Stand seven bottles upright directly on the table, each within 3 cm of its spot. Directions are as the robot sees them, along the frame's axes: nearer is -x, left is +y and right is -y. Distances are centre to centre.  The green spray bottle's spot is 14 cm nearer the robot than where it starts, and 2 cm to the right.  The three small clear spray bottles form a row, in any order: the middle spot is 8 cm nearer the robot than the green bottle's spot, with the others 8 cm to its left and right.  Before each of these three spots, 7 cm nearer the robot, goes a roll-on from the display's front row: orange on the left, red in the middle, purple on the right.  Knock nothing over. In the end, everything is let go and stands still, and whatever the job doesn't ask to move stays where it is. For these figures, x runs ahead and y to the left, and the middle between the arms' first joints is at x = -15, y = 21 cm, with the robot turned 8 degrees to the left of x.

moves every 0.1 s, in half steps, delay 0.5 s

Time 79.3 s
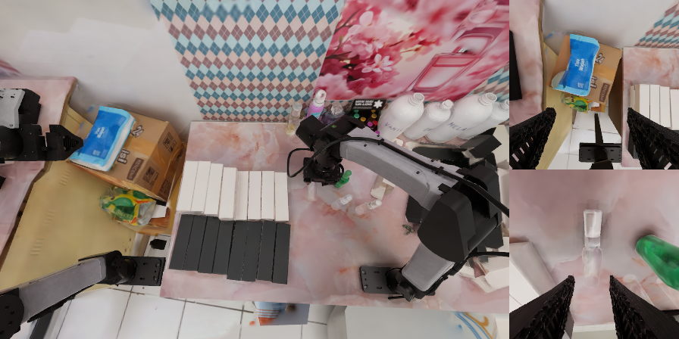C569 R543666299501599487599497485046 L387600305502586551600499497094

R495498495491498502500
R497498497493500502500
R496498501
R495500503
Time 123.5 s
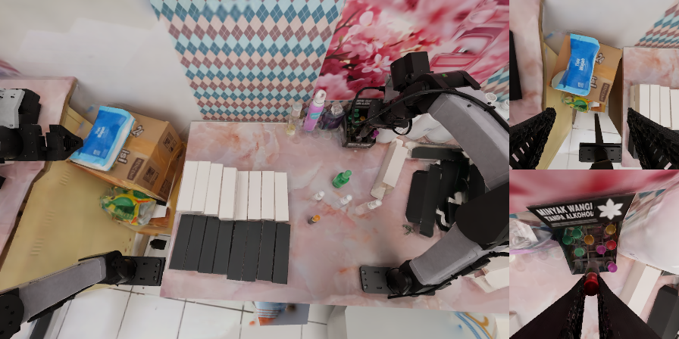C569 R588645343504594533598503480015 L387600305502586551600499497094

R463394391
R464428385
R473474389490504497490
R483510392485504496490
R490532421483506495490
R491532423486506496490
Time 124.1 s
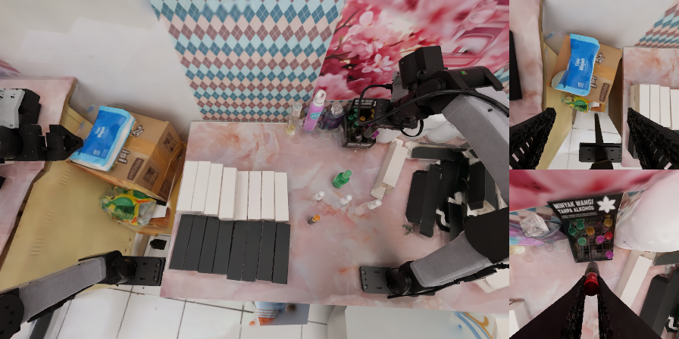C569 R585630334503593537598504481015 L387600305502586551600499497094

R491528419490504497490
R486528405490504497490
R489522425492504498490
R490522427492504498490
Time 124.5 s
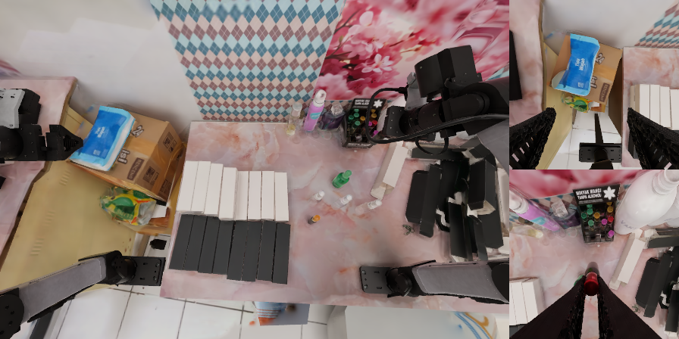C569 R581622318503592538598504482015 L387600305502586551600499497094

R492528421491506496490
R488532406489504495490
R491528423491506496490
R491526425491508496490
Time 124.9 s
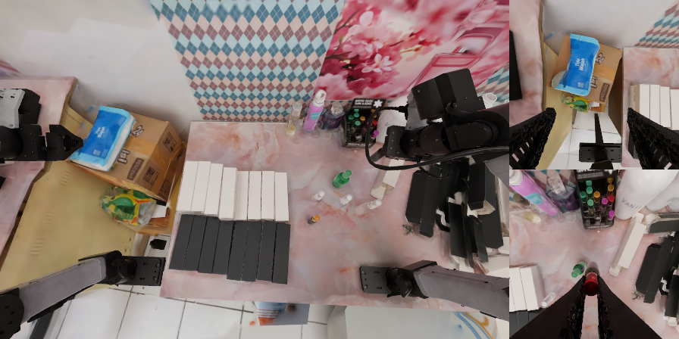C569 R579622306502593538598505482015 L387600305502586551600499497094

R485530424489508493490
R478532411489506493490
R490530429489508493490
R484528434489512493490
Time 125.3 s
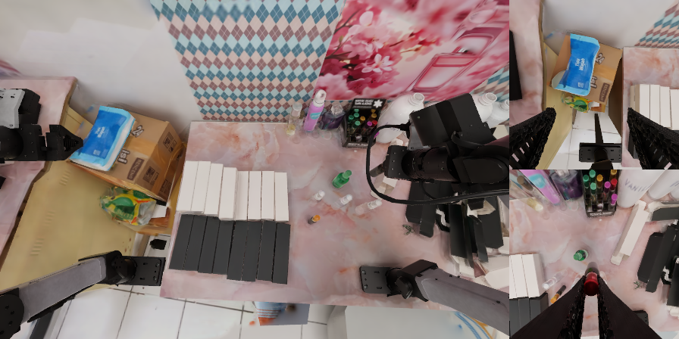C569 R576622294501592538598506483015 L387600305502586551600499497094

R474530435490512491490
R457532427490508491490
R474532441490512489490
R485552455493516488490
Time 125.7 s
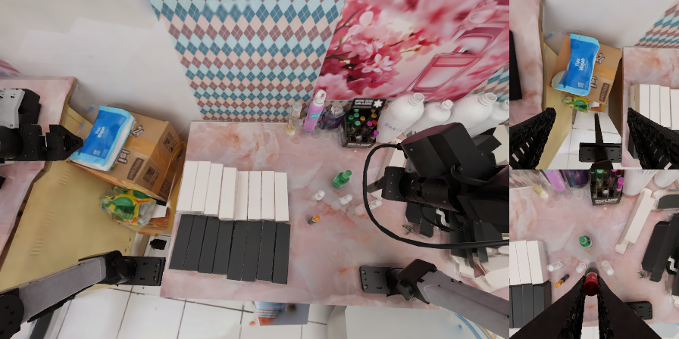C569 R571622283499592538599507485015 L387600305502586551600499497094

R484574460493516488490
R474592458493512486490
R480568474496510491490
R485572494502510494490
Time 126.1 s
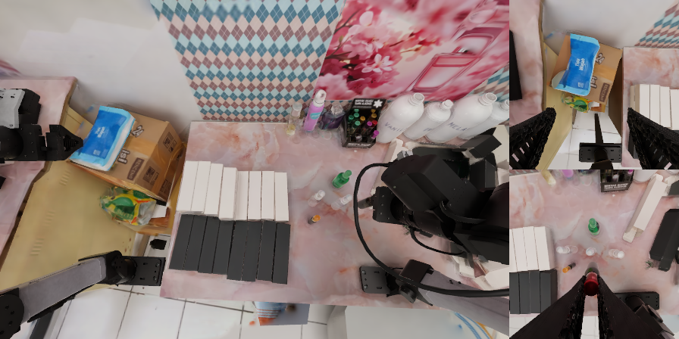C569 R563622273497593537599508487015 L387600305502586551600499497094

R490588506503510497490
R493610504502508494490
R490584506503504497490
R485576509506504502490
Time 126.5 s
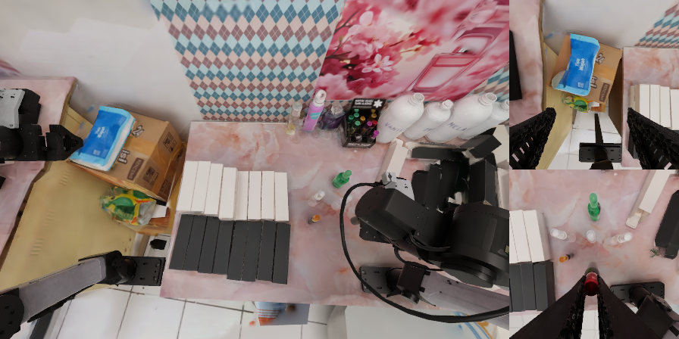C569 R560630265502594533599503484015 L387600305502586551600499497094

R487574509506502502490
R493582504
R495572505
R493562504
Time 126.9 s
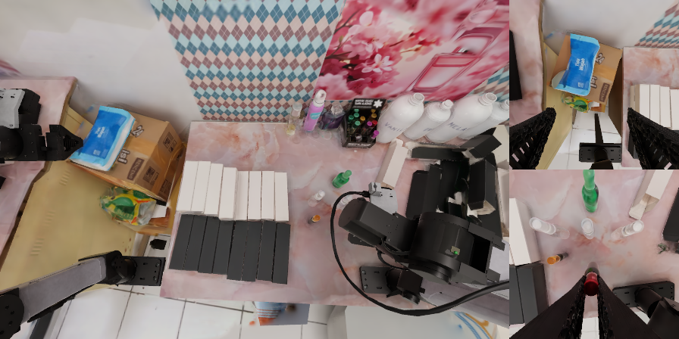C569 R561643265506595532598500481015 L387600305502586551600499497094

R495550505
R498548501
R500546500
R502546499502502494490
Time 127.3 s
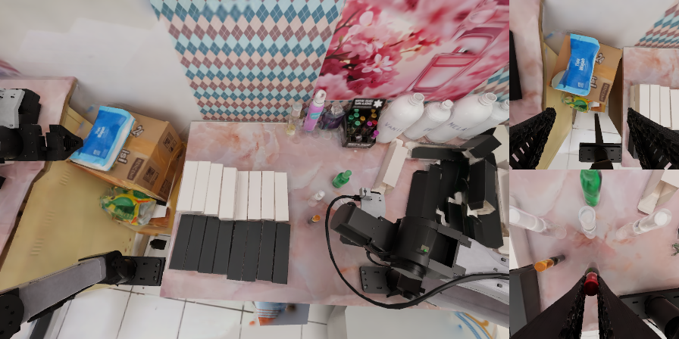C569 R560651265505594533598502480015 L387600305502586551600499497094

R505546497500502494490
R507548498500502492490
R507548498500502492490
R509544498498502491490
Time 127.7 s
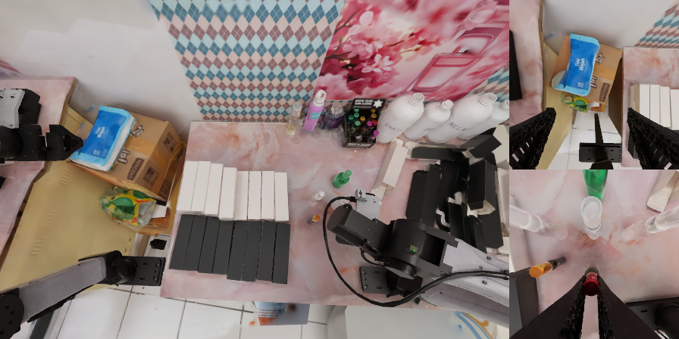C569 R558655266502594534598505480015 L387600305502586551600499497094

R509538498498502491490
R509534496498500491490
R512534495499500489490
R512534495499500489490
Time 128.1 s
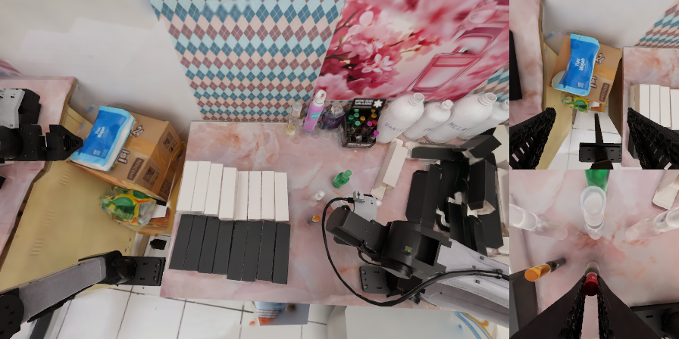C569 R558658266502594535598506480015 L387600305502586551600499497094

R512532495499502489490
R509526496498502491490
R504514499
R502506499
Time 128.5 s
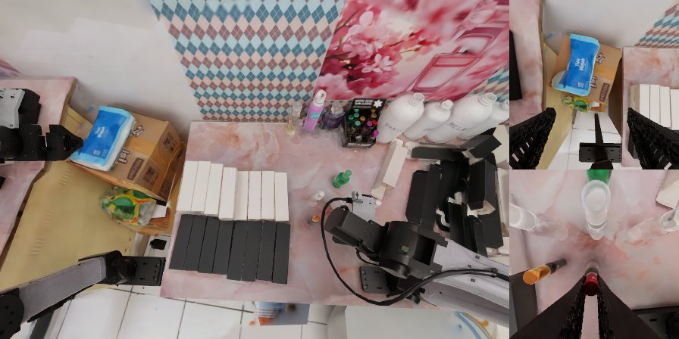C569 R558659267501594535598507480015 L387600305502586551600499497094

R505506497
R505506497
R505506497
R505506497
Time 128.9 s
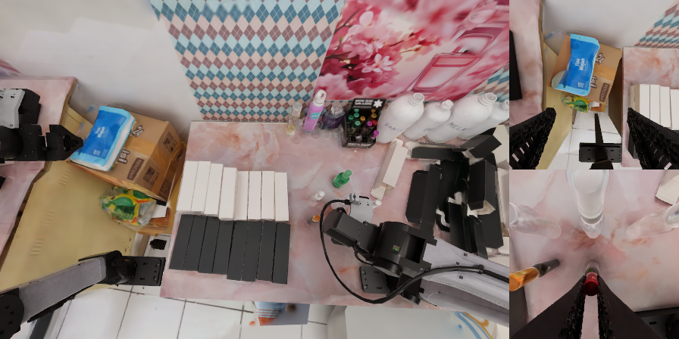C569 R559662266504594535598503480015 L387600305502586551600499497094

R505506495
R505506495
R503506495
R505506495
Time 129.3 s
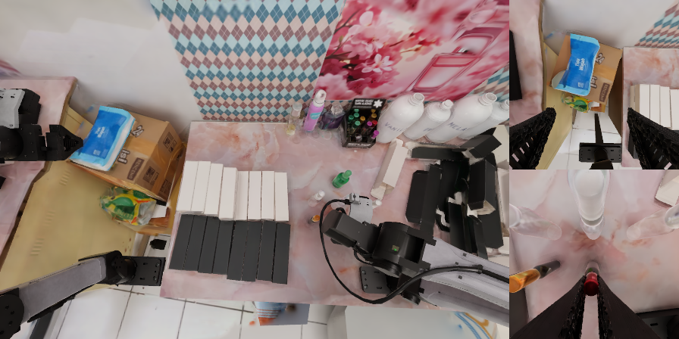C569 R559662266505593535598503479015 L387600305502586551600499497094

R505506495
R503506495497498497516
R503506495497498497516
R503504495497500497513
R496492501
R493488502
R493488502
R491458494
R489428487
R494408490495484505500
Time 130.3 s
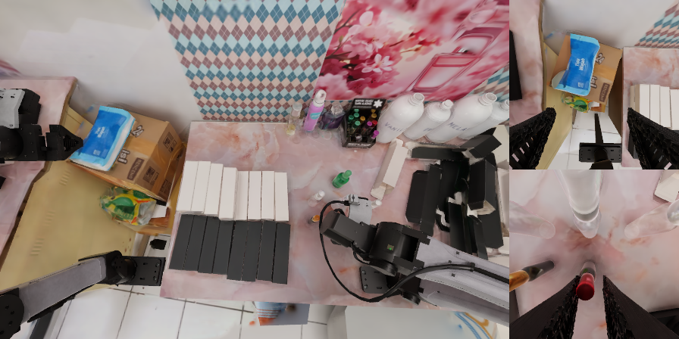C569 R560664266507594534598500479030 L387600305502586551600499497094

R508406494489470503500
R526418505482456497500
R533428515479446492500
R536442528478440490500
R534454536477434492500
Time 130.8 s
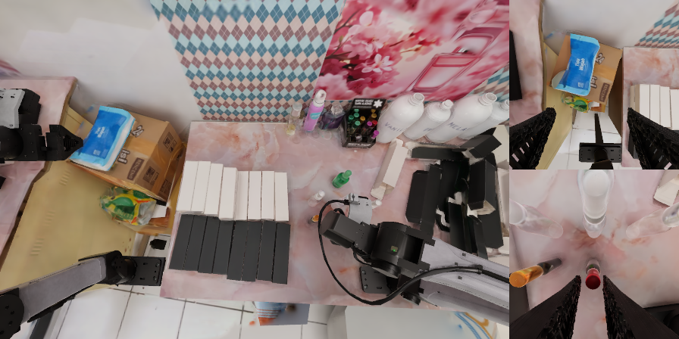C569 R556657266503594535598504481030 L387600305502586551600499497094

R534470542478430490500
R529484545476426489500
R526492548475426491500
R525494552477426494500
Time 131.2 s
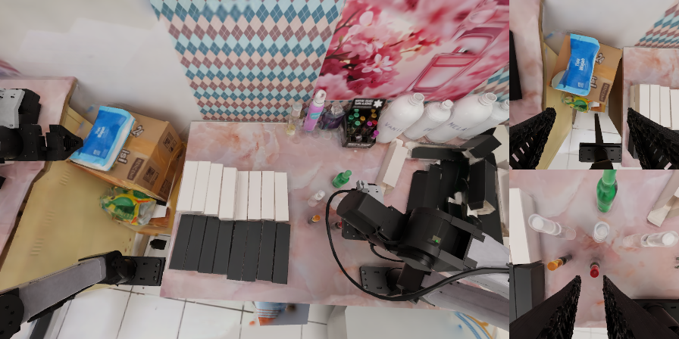C569 R559644271497596529600505496030 L387600305502586551600499497094

R527494555479426494500
R527494553481428495500
R527494555481428493500
R529494553481430493500
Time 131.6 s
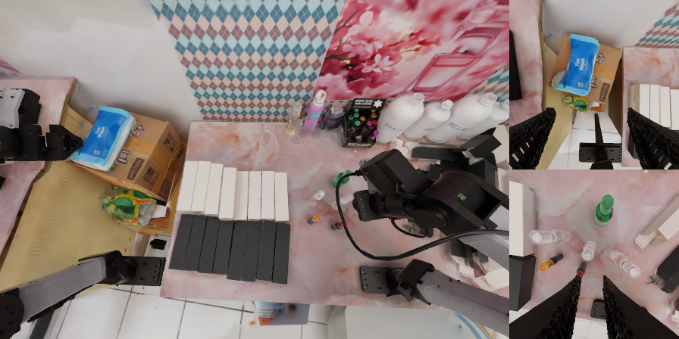C569 R566641280495598518598501521030 L387600305502586551600499497094

R531496554482432491500
R534496552480434490500
R536496551480434489500
R538498551481436487500
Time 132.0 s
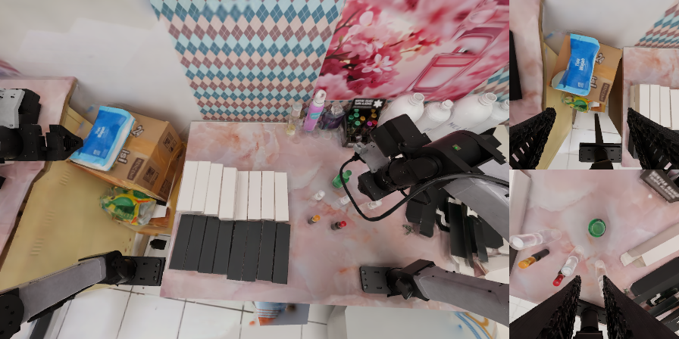C569 R571641292497600508588499548030 L387600305502586551600499497094

R544498551482436483500
R547498550482438481500
R549500550483438479500
R551502549483438479500
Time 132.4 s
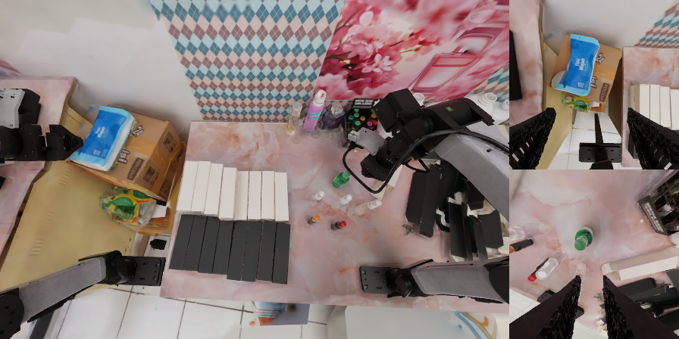C569 R575641304500600501571500571030 L387600305502586551600499497094

R553508549483438477500
R553510551483440477500
R553516551484440475500
R552520553486440476500
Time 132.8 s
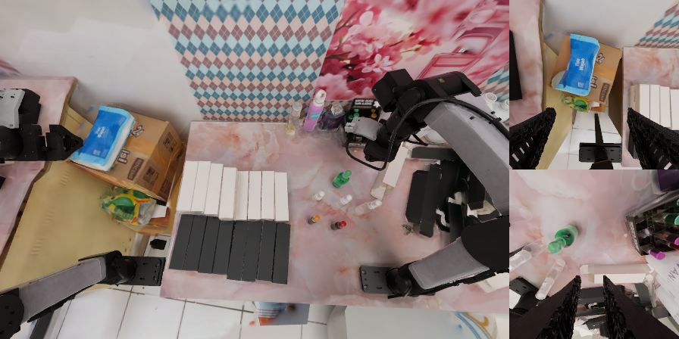C569 R580641315507600498549498587030 L387600305502586551600499497094

R551526549486440476500
R549526548490444477500
R538522543493456481500
R533520546497466487500
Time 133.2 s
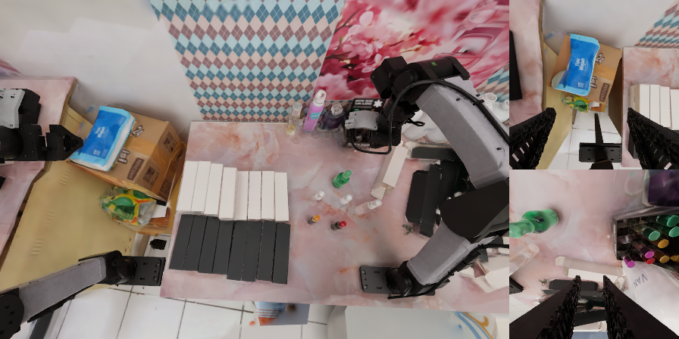C569 R585642326518598499524496597030 L387600305502586551600499497094

R527520545500476492500
R526520542500482492500
R525520538500486494500
R520518534500486494500
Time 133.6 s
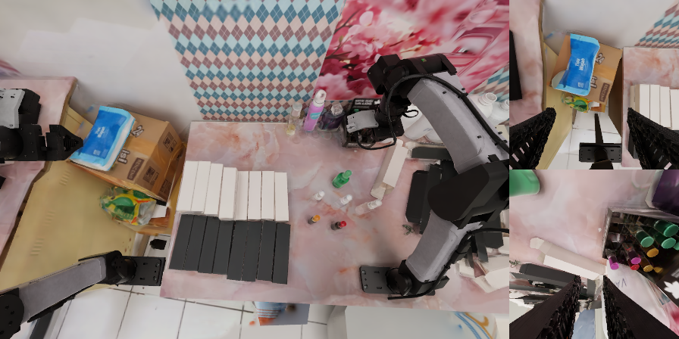C569 R591645332527596500499501600030 L387600305502586551600499497094

R519516530499488496500
R519516528499490496500
R519516528501490496500
R520516526499492496500
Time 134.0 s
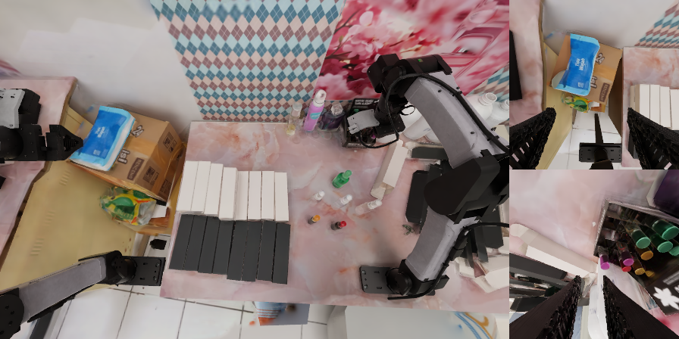C569 R593648337530595502490501599030 L387600305502586551600499497094

R517514521499494496500
R516514517499494496500
R513512512499496496500
R514510510
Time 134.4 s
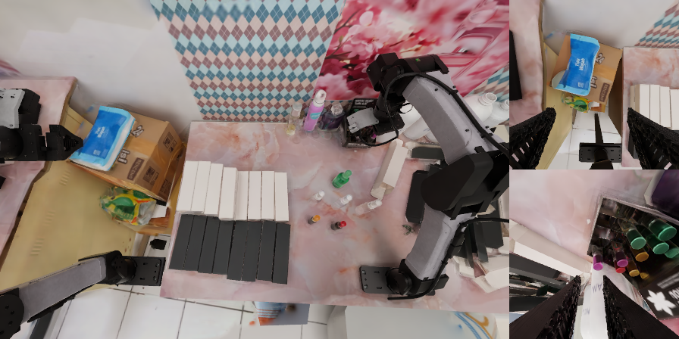C569 R594649340531595504486501599030 L387600305502586551600499497094

R514510508
R513510507
R511510505
R507510504
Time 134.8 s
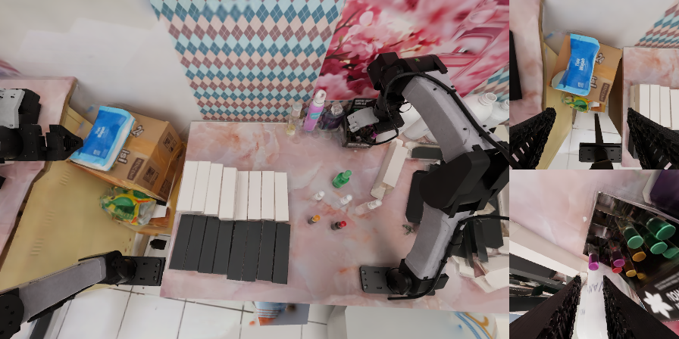C569 R594649341531595505484500599030 L387600305502586551600499497094

R503506503
hold
hold
hold
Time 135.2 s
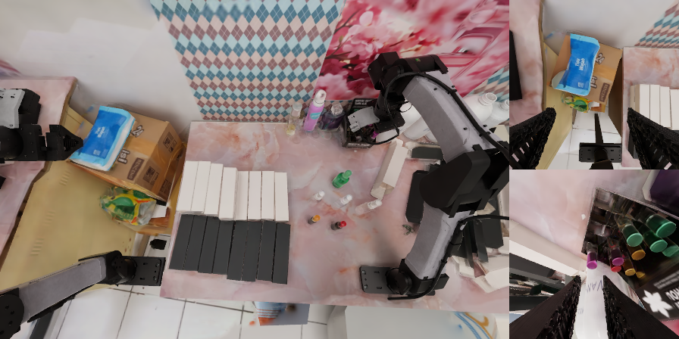C569 R596650342532595505484501599030 L387600305502586551600499497094

hold
R500508500
R502518501
R502524501
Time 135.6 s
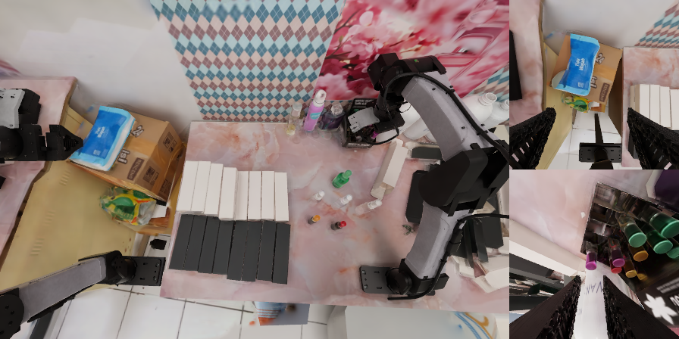C569 R596651343533594505483501599030 L387600305502586551600499497094

R503528497
R503526497
R503524497
R501524496
R502524494
R502524492
R503524490
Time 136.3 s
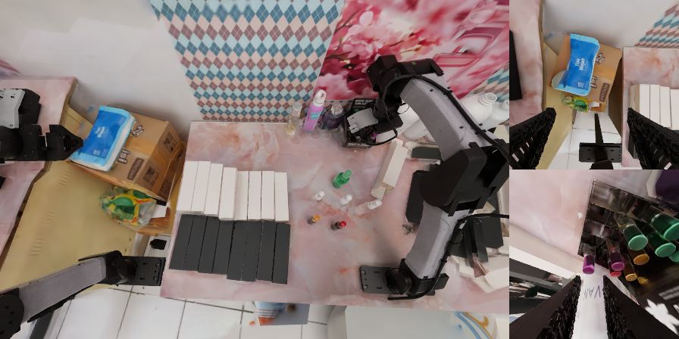C569 R596653343533594505483500599030 L387600305502586551600499497094

R502518492
R502516492
R502514492
R503516490
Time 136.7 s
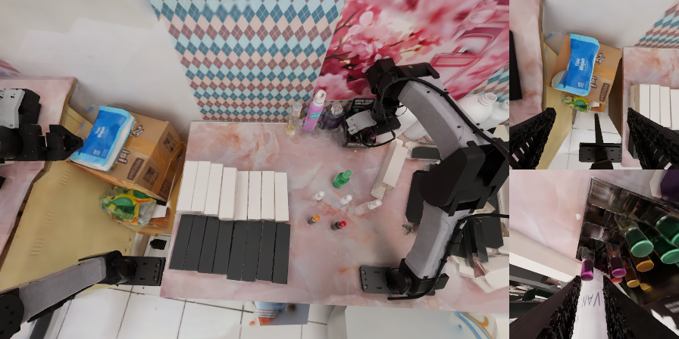C569 R597656343533594505483500599030 L387600305502586551600499497094

R502508492
R502500494
R499494496
R500494494
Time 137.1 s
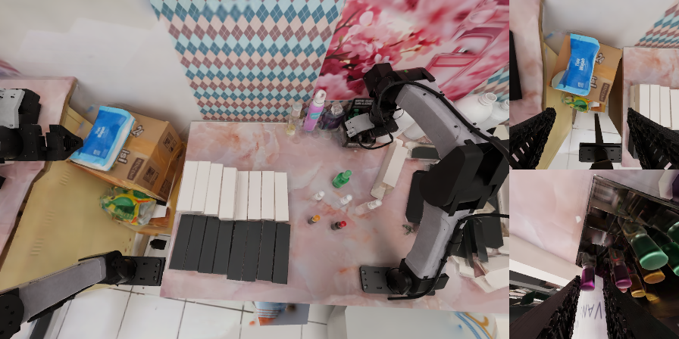C569 R597660343533594504483501599030 L387600305502586551600499497094

R500494492
R500494492
R500494492
R499490496
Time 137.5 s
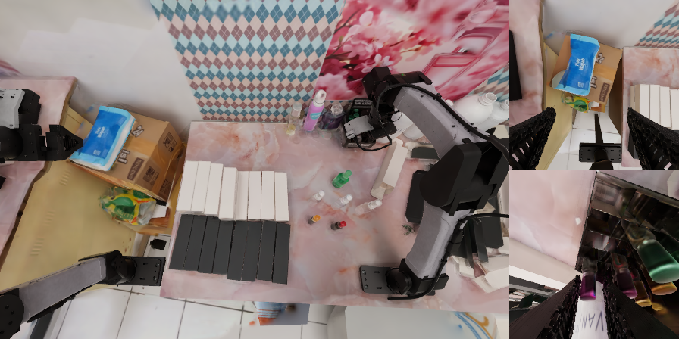C569 R597661343533594505483501599030 L387600305502586551600499497094

R499488498
R498486499
R498486499
R498486501
R499488502
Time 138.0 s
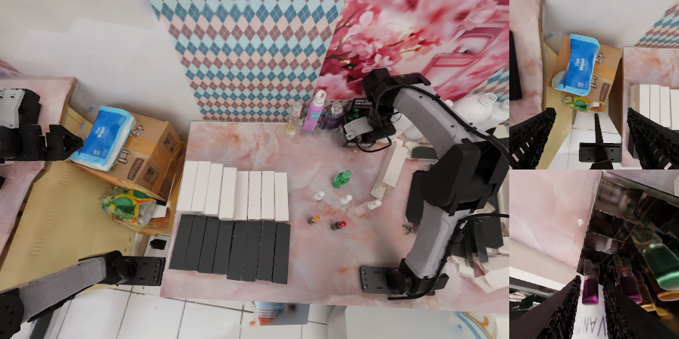C569 R598663342533594503483503599030 L387600305502586551600499497094

R498494501
hold
hold
hold
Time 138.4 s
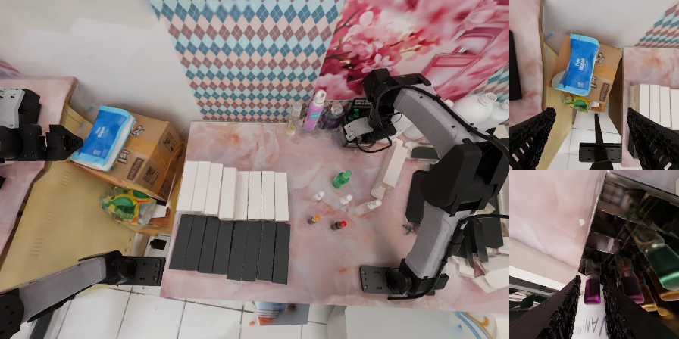C569 R598662342533594504483502599030 L387600305502586551600499497094

R500500500499500502478
R498502499499500502478
R498500499499500502490
R500500500499500502493
R500500500499500502493
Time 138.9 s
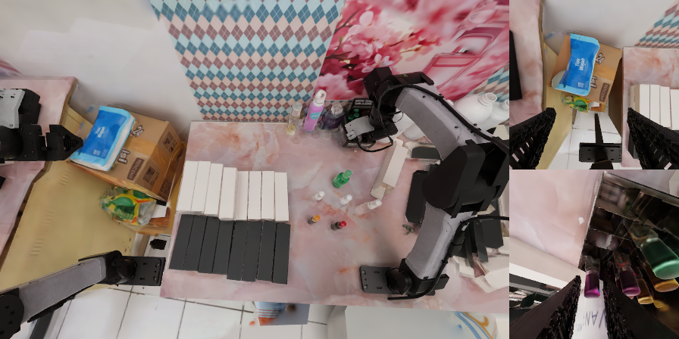C569 R598661342533594505483501599030 L387600305502586551600499497094

R500500500499500502493
R498500501
R500500500
hold
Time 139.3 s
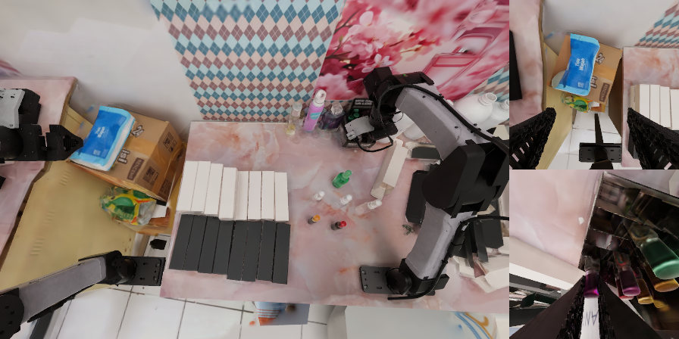C569 R598661342533594505483501599016 L387600305502586551600499497094

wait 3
R500484500
R500470500
R500448500
R499434498
R499424498
R497422495
R498456491493498496490
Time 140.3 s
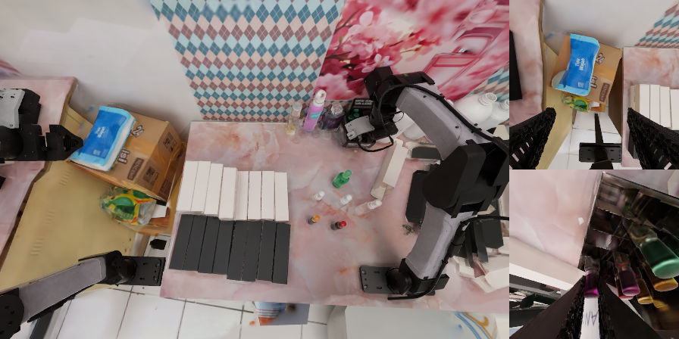C569 R598660342532595505483501599016 L387600305502586551600499497094

R500500477483500495490
R501538471477500494490
R499542479479500494490
R499540487483500495490
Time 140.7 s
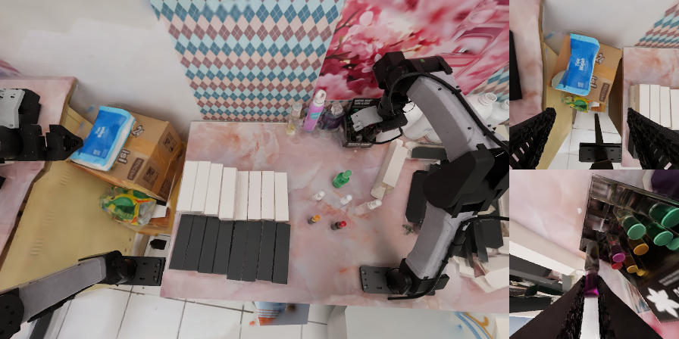C569 R597644345531594511483494598016 L387600305502586551600499497094

R499538489483500495490
R498532491486500496490
R499516496495500497490
hold
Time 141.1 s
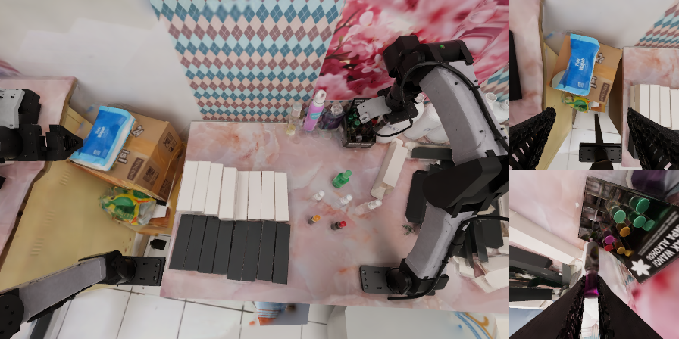C569 R598640344531594511483494598016 L387600305502586551600499497094

R502494499
R502496499
R502496499
R502496499
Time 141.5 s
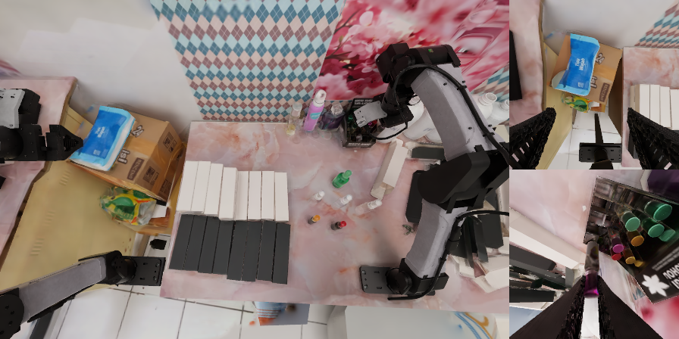C569 R598645343532595504483502599016 L387600305502586551600499497094

R502494501
R501492502
R499490502
R499492502
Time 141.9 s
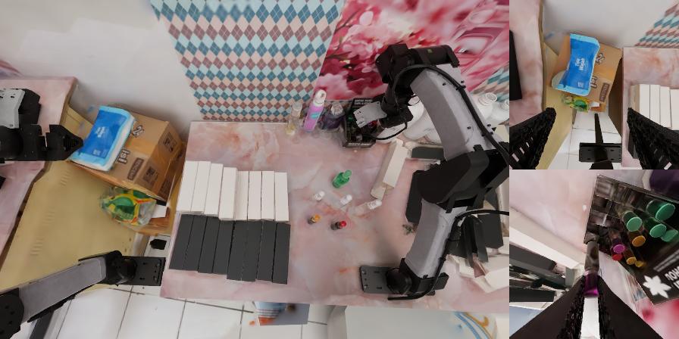C569 R598645342532595504483502599016 L387600305502586551600499497094

R499490504
R499490504
R499488504
R499490504
R498494506
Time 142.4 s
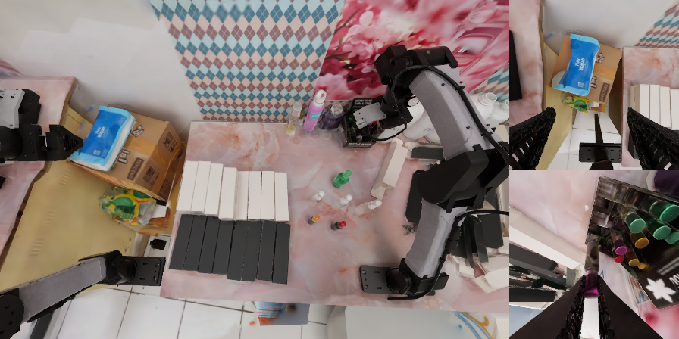C569 R598646342533595502483503599016 L387600305502586551600499497094

R497500505
R497504503
R497504503
R497504472
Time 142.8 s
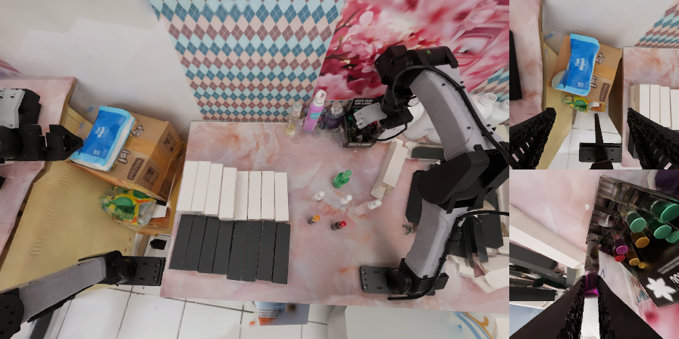C569 R599645342533594504483502599016 L387600305502586551600499497094

R497504441499498502490
R497498417
R495486447507498504490
R493488455509496504490
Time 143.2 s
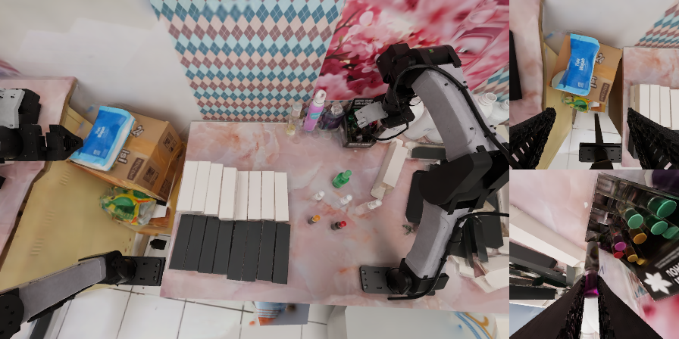C569 R599644342534594505483501599016 L387600305502586551600499497094

R495502447505496503490
R495512424
R492504444
R493498447505496503490
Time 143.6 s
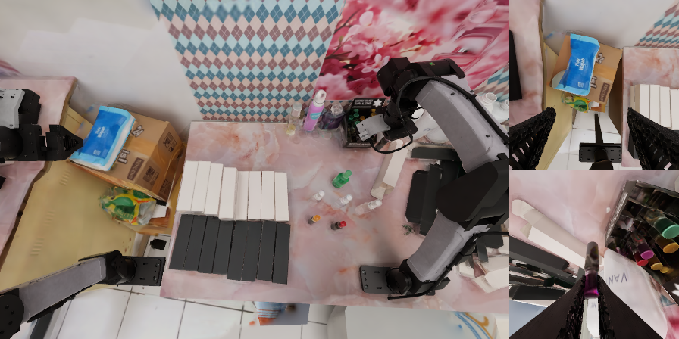C569 R599644329534594502482504598016 L387600305502586551600499497094

R493502440503496503490
R496506420
R495502441
R495502441501496502490
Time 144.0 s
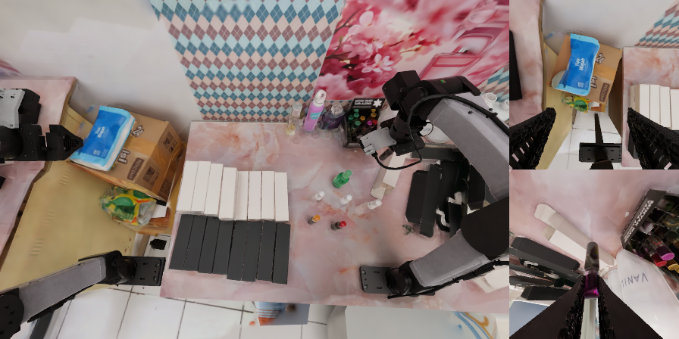C569 R599644318534594503481503598016 L387600305502586551600499497094

R495506434
R495510416497496503490
R496504437
R492504436498498501490
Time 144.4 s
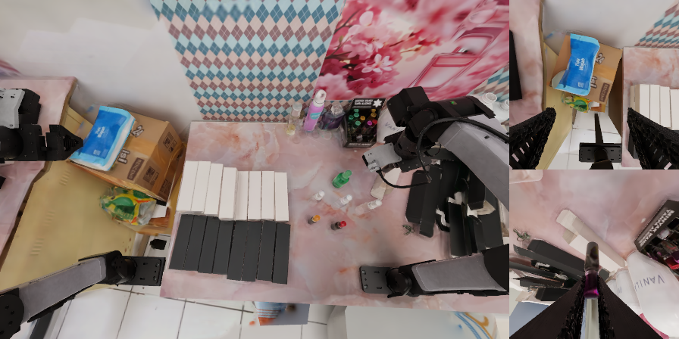C569 R599643307534594506479502598016 L387600305502586551600499497094

R488508427496498501490
R485512407493496502490
R491506425494498500490
R490506421490500499490
